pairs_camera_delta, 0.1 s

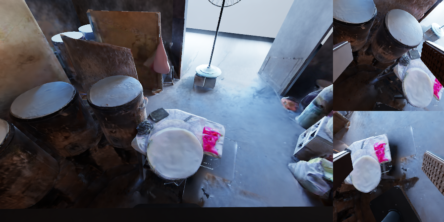R 499 -3 324, -1 16 99, 80 60 -9, 75. L -528 -40 379, 0 -9 100, 86 -50 -5, 75. Base. Camera 905, 0 -70 -71

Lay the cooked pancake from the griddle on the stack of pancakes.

R: position x=+0 y=+0 z=+0 rotation rx=+0.0 ry=+0.1 rz=-0.1 | L: position x=+0 y=+0 z=+0 | base forward=+3 left=-7 turn_left=-1.1
